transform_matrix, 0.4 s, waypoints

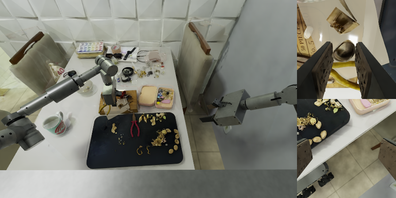R 439 -266 170, 33 47 -82, 82 -57 0, 78. L 590 206 50, -1 0 -100, -100 -8 1, 24. Base. Head 0 52. Camera 85 1 720, 62 0 -78, 0 -100 -1
right matrix: 0.470 0.818 0.331 0.439 0.668 -0.575 0.472 -0.266 0.577 0.000 -0.817 0.170; gripper: 0.078
left matrix: 0.079 -0.997 -0.006 0.590 -0.997 -0.079 0.004 0.206 -0.004 0.005 -1.000 0.050; gripper: 0.024
base: 0.000 0.000 0.000
head: 0.000 0.899

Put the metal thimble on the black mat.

right matrix: 0.469 0.819 0.331 0.439 0.669 -0.574 0.472 -0.266 0.577 0.000 -0.817 0.170
left matrix: 0.078 -0.997 -0.006 0.591 -0.997 -0.078 0.003 0.206 -0.003 0.006 -1.000 0.072; gripper: 0.018
